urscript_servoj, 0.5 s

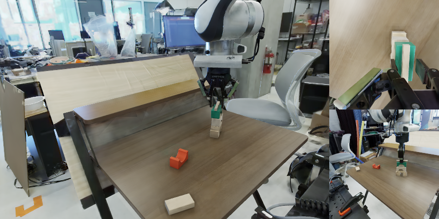R joints 1 40 -11 -96 9 135 43, 670 -107 118, -1 0 -100, 84 54 -1, 36. Camera 227 426 369, 77 -53 -37, -58 -81 -4
servoj([0.0130, 0.6933, -0.1966, -1.6688, 0.1562, 2.3515, 0.7557])
rq_move(153)

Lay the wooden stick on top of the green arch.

servoj([0.0304, 0.5562, -0.2147, -1.7003, 0.1271, 2.2532, 0.7733])
rq_move(1)
